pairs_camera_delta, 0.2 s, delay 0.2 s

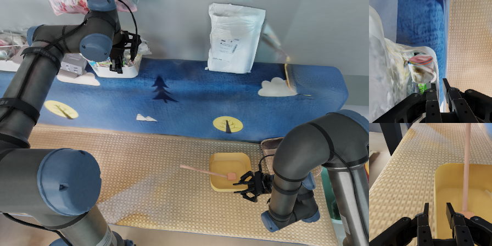R 241 303 1013, -76 29 58, -1 -90 43, 30. L -261 -218 885, -9 40 91, -6 91 -40, 14. Camera 1121, -4 -49 -87

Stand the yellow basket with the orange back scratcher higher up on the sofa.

R: position x=+0 y=-2 z=-4 rotation rx=+0.1 ry=+0.0 rz=+0.1 grip=-30 | L: position x=+0 y=+0 z=+0 grip=-1
